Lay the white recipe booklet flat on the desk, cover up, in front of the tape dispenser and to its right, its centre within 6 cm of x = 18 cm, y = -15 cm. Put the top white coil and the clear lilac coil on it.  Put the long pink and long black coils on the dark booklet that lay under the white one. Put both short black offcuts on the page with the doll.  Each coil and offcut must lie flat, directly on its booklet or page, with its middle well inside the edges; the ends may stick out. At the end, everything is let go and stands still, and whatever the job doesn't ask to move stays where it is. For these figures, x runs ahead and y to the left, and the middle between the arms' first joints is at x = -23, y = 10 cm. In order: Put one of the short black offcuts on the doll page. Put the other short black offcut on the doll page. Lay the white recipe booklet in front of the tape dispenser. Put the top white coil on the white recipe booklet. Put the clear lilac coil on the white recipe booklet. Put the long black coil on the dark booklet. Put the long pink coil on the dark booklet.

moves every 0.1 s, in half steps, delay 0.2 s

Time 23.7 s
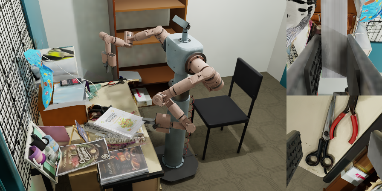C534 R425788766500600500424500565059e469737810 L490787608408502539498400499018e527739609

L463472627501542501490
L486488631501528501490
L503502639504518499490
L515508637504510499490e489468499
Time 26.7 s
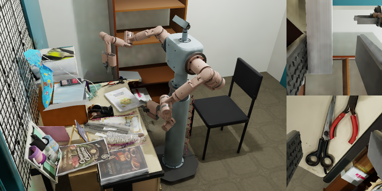C534 R425788766500600500424500565059e469737810 L494816688427499569501400499040e533753607

L521436430e461456441
L494404430499502499500e443420436
L497408409496510498500
L516432389493520498500
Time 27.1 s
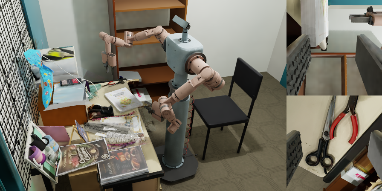C534 R425788766500600500424500565059e469737810 L501805675428500570499400499040e529746598

L534466376489526497500
L543486374489530497500
L550494370488532495500
L550496370486532496500
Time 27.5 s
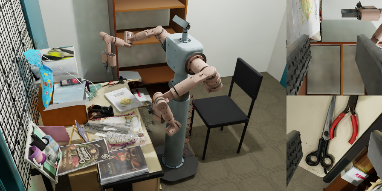C534 R425788766500600500424500565059e469737810 L508796652443506582497400504040e521731584

L541492369485532495500e499464472
L534490367482534495500e498468486
L514486369475534496500
L496482369469532495500
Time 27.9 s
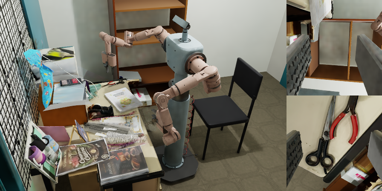C534 R425788766500600500424500565059e469737810 L517794622467519593494402518040e520722577

L463474372461530495500e491492562
L443472385456530496500
L423470405452530500500
L410470411449524500500
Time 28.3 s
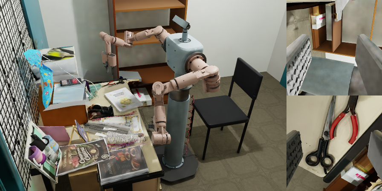C534 R425788766500600500424500565059e469737810 L512790599486542590495409542040e519718580

L400468421448522501500
L397470426448520501500
L401478443446514508526
L410488457445508514526
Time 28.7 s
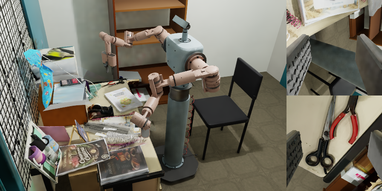C534 R425788766500600500424500565059e469737810 L492785580498572569501431572040e519719588

L425500482446500521509
L436510501450496528500
L452532530451500535500e589724506
L458538549451500544500e604704520
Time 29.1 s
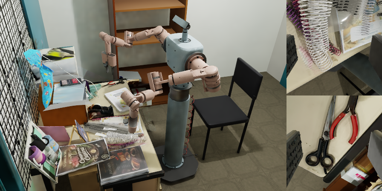C534 R425788766500600500424500565059e469737810 L475783572487591539505461592066e523731595

L468550563454500544500e617678535
L477554561460498539500
L490558533476498521500
L500560518490500509500e566560490
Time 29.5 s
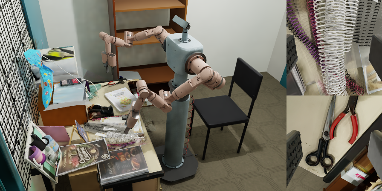C534 R425788766500600500424500565059e469737810 L467792580458590506507497600066e541763598

L502536509e535534477
L504514499
hold
hold
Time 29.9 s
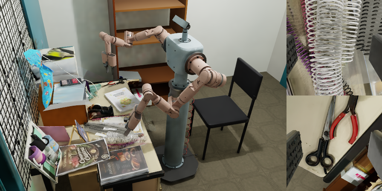C534 R425788766500600500424500565059e469737810 L467798581455589503506500600066e550772599

hold
L497510497501502507490
L496522496502504514490
L500532494502504514495e535516554
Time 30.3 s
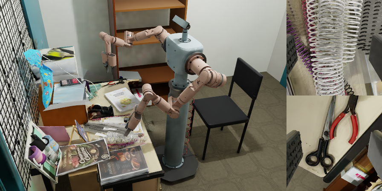C534 R425788766500600500424500565059e469737810 L465797581452588503507501600061e552773601

L500534492502504514500e527508557
L500530503505500509500
L503526503
L504524502
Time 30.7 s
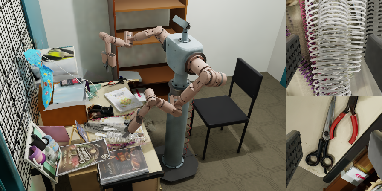C534 R425788766500600500424500565059e469737810 L465804580445583506510500599057e557776607

L503522500
L500512500500500500461e516512475
L500504500500500500461e510510475
L501502499497502500483
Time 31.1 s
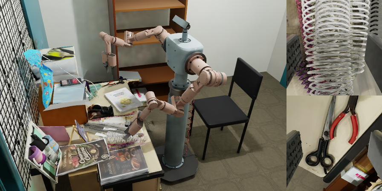C534 R425788766500600500424500565059e469737810 L465808580444583506509499600032e560778606

L501502499500500500490
L500500500500500500490
L500500500500500500490
L494486503
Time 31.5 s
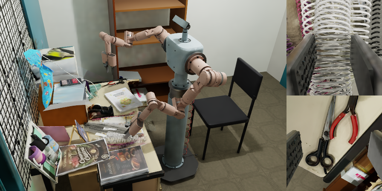C534 R425788766500600500424500565059e469737810 L465808580444583506510500599029e561778604

L490470507
L488462505e477490483
L486462505e476488482
L491478502e488494484
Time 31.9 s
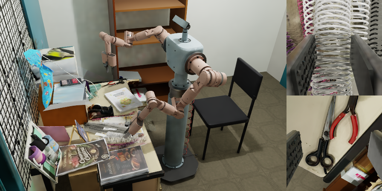C534 R425788766500600500424500565059e469737810 L465804580445584506510500599029e559777604

L497492500
hold
Le502502490
Le502502490
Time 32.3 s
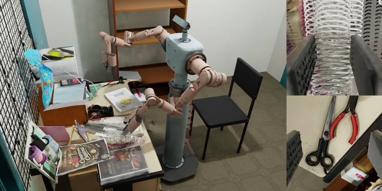C534 R425788766500600500424500565059e469737810 L463801581445583506510500599029e555775602

hold
L483488517499508499490
L466478533500518497490
L472468573500524497490e472486469
L482462612500528500490e480490480
L495466630499530501490
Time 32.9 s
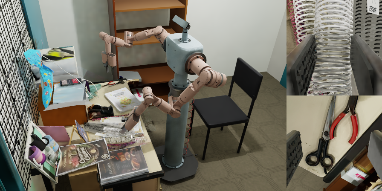C534 R425788766500600500424500565059e469737810 L459797589447584512520499598029e552773602

L499466635500526500490
L499464640500526500490e479486513
L501466639500526500490e476484494
L502466635499528501490
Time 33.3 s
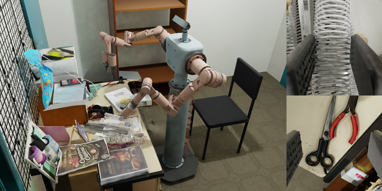C534 R425788766500600500424500565059e469737810 L458789621451584523541499591029e547769603

L502466635500528503490
L502466638500526503490e457462488
L502466638499526501490e447450480
L501466633499528501490
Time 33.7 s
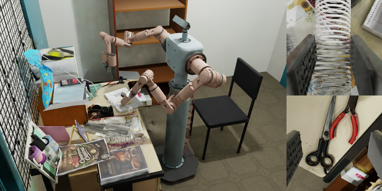C534 R425788766500600500424500565059e469737810 L458782650455583533557499582029e539762603

L500464632499526501490
L499480635499524501490e438418488
L497496634500526503490e441412491
L493554597499518501490
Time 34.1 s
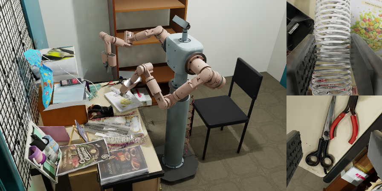C534 R425788766500600500424500565059e469737810 L459777678461583541571499570029e530752602

L492602563499510501490
L496630541
L496634528
L498608518
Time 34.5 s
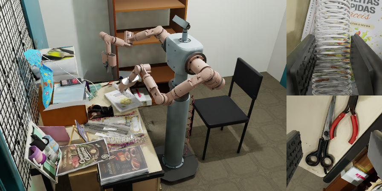C534 R425788766500600500424500565059e469737810 L457793691463582543576500565029e527748603

L499580514
L498552507
L500536500
L500516500497498500522
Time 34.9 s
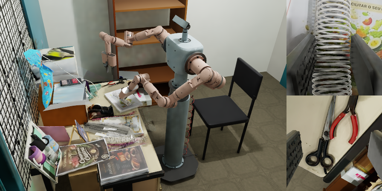C534 R425788766500600500424500565059e469737810 L456811693463582543576499565029e531754605

L501506501497498500522
L501502501499500499509
hold
hold
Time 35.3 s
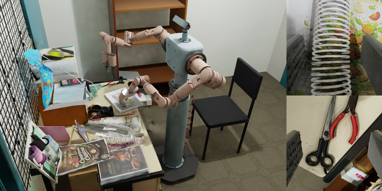C534 R425788766500600500424500565059e469737810 L456813693463582543576500566050e532755605

hold
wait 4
L500476500
L500452500
L496428474501494501494
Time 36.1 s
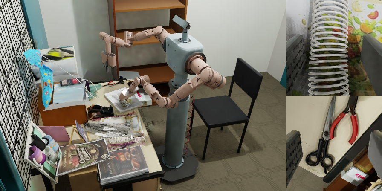C534 R425788766500600500424500565059e469737810 L456811693464583543575499566050e531754603

L496416447501486501494
L493450405499476501500e522534467
L490484375499470501500e542558460
L496504367503466500500
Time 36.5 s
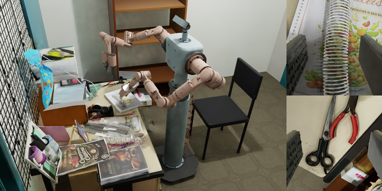C534 R425788766500600500424500565059e469737810 L455796684458582540569500572046e531754598

L495508365500466500500
L494504361499464501500
L494502364499464501500e542538463
L495502362500466500500e543538467
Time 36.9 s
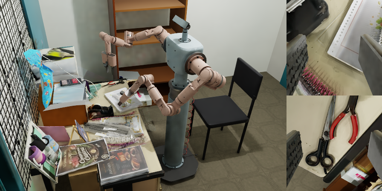C534 R425788766500600500424500565059e469737810 L454797656449582528549500587046e539763589

L495502365503464500500
L493506369501466501500
L494512374499468501500
L497528419500480500500
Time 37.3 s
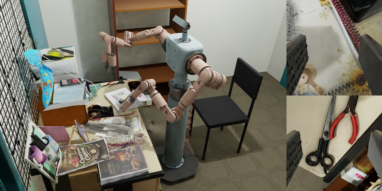C534 R425788766500600500424500565059e469737810 L452797628443581516525499597046e546769581

L499544463500492500500
L501530489
L502510496
hold
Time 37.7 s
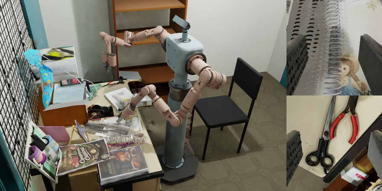C534 R425788766500600500424500565059e469737810 L452804617442581510516499599046e550772577

hold
hold
L500520500500500500489
L501538501500500500489
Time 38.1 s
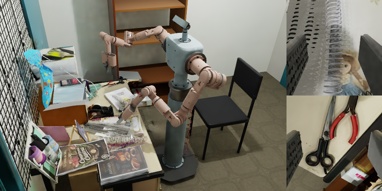C534 R425788766500600500424500565059e469737810 L452804617442581510516499599046e552772577

L503542500500500500495
L504536502
L501530501
L501526501e512510513
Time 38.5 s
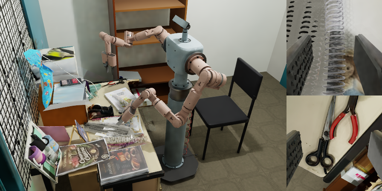C534 R425788766500600500424500565059e469737810 L452811617441580510516499599036e554774577

L500514500500498500472e508508512
L501504501500498500472
L500500500500500500489
L500500500500500500493
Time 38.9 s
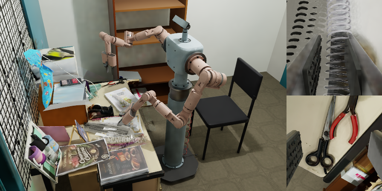C534 R425788766500600500424500565059e469737810 L452814617442581509515500599016e556776577

L500500500500500500493
L500500500500500500493
L500482500
L500466500
L500446500
L499428501
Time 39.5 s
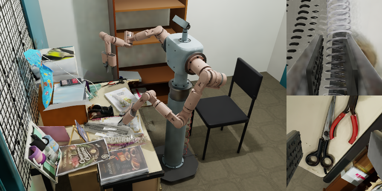C534 R425788766500600500424500565059e469737810 L453812616442581508515500599016e555775577

L497422500
L497422500
L497438500
L497452503
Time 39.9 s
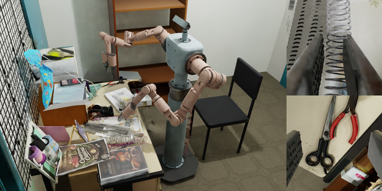C534 R425788766500600500424500565059e469737810 L453797616442581508515500599016e549771578

L499476501
L499490501
hold
hold
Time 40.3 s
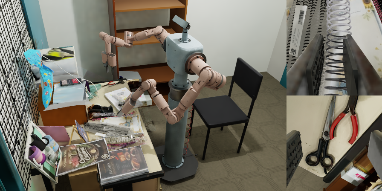C534 R425788766500600500424500565059e469737810 L452791617442581509515500599016e545767579

L505490520500506500490
L509476540500510500490
L516460575500516500490
L521448602500524500490
L530458621501530501490
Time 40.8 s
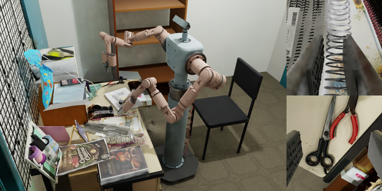C534 R425788766500600500424500565059e469737810 L455785627443581514523500597016e542765583

L537476625501532501490
L544506624500534500490e492496534
L548526623500536500490e505506530
L550550613500536500490
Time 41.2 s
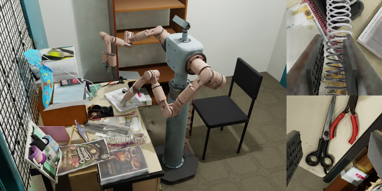C534 R425788766500600500424500565059e469737810 L461781650446580526543500590016e539764590

L552564609501534499490
L552568604499534499490
L554568605500534500490
L538574597501526499490e539530553
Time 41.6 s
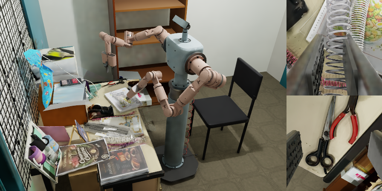C534 R425788766500600500424500565059e469737810 L471793672455581538565501576016e543767596

L523580592500520497490e543528566
L510566571501508499490
L496548544
L495536521
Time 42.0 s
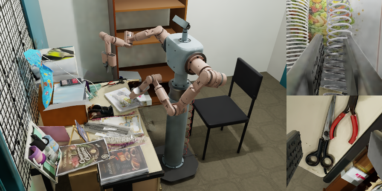C534 R425788766500600500424500565059e469737810 L477808691461581545575500566016e549772604

L498528507e523512523
L501516501500500500515e520512520
L501504501501500499515
L500500500500500500508
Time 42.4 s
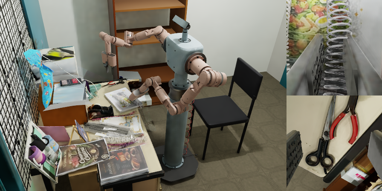C534 R425788766500600500424500565059e469737810 L476814693461581544576500566022e552773608

hold
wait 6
L500478500
L500456500
L492440483499488496500
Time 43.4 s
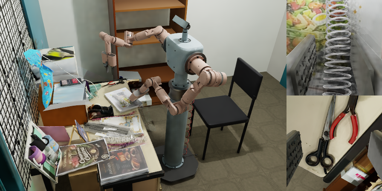C534 R425788766500600500424500565059e469737810 L476812693461581544575500566030e551772609

L485434465498476491500
L472458447495464491500
L465486434493454490500
L467498430494452487500
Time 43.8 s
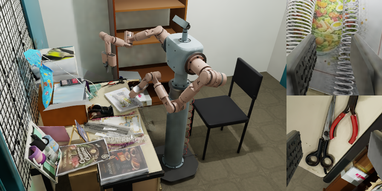C534 R425788766500600500424500565059e469737810 L473802687459583537562496578030e545768609

L467498430494452487500
L466498429492452488500
L467498430492454488500
L466498429494452487500
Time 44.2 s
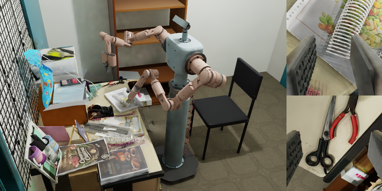C534 R425788766500600500424500565059e469737810 L466802670458590515524495597030e536759606

L466498429494452487500
L457512425492460488500
L449526422493466490500
L457528439496480496500
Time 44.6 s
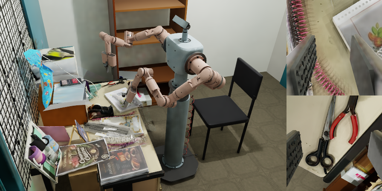C534 R425788766500600500424500565059e469737810 L460803657464593500495498600030e529751603

L468526461499492499500
L484516482
L495504494e505508506
Le507510507
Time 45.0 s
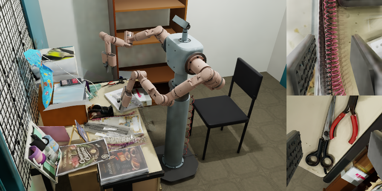C534 R425788766500600500424500565059e469737810 L453808648466594495485500599030e526747602

hold
hold
hold
hold
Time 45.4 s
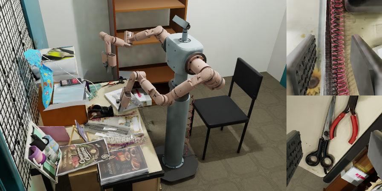C534 R425788766500600500424500565059e469737810 L452808648466594495485500599030e527747602

L501516501500502500486
L501530504500504500486
L501532504500504500493
L500528503
L499522501
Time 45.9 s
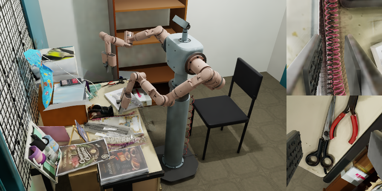C534 R425788766500600500424500565059e469737810 L453812650466594497487499599018e527749602

L500518500
L501510501e508510506
L500502500e507508507
hold
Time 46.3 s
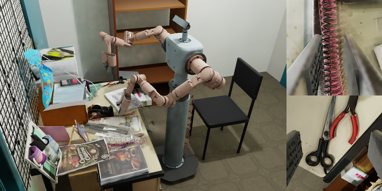C534 R425788766500600500424500565059e469737810 L453816649466594496488500599017e528750603

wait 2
L500502500
L500504500
L500506500
L500506500
L500506500
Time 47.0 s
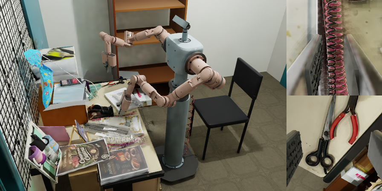C534 R425788766500600500424500565059e469737810 L453817649466594496487500599017e529751603

L500506500
L500504500
L500500500
hold
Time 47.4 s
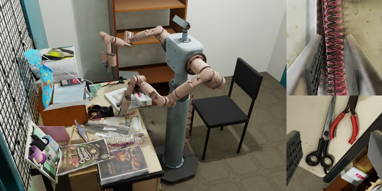C534 R425788766500600500424500565059e469737810 L453817649466594496487500599017e529751603

hold
hold
hold
L500498500497502500500
L500498500497502500483
L500498500500500500483
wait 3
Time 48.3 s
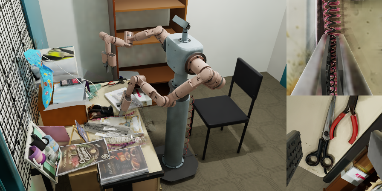C534 R425788766500600500424500565059e469737810 L453817649466594495487500599004e529750603

L500478500
L500458500
L499450501
L499450501
L497470500
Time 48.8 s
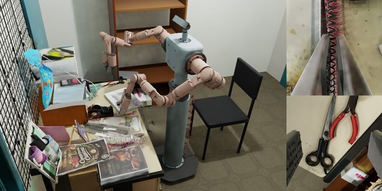C534 R425788766500600500424500565059e469737810 L453810649467594495488501599004e527748602

L497490500
hold
hold
hold
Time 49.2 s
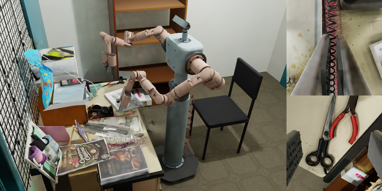C534 R425788766500600500424500565059e469737810 L453807649466594495488501599004e526747600

L503496476
L507492454
L510490416
L515488390e528544432
L521490371e538550426
L530494371501498499498
